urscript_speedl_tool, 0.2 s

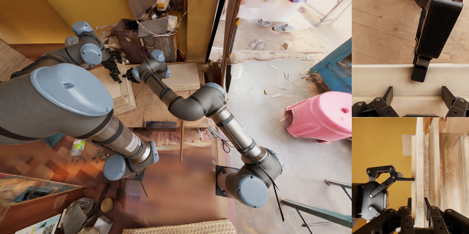R -407 568 560, -100 0 -7, 0 100 0, 25. L -441 564 551, 0 100 0, 30 0 -95, 88. Camera 765, -7 92 39, 100 7 0

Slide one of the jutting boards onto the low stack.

speedl(in_tool([0.001, -0.001, 0.009, 0.00, 0.00, 0.00]), a=5) # right
rq_move(180) # right
speedl(in_tool([0.000, 0.000, 0.000, 0.00, 0.00, 0.00]), a=5) # left
rq_move(0) # left
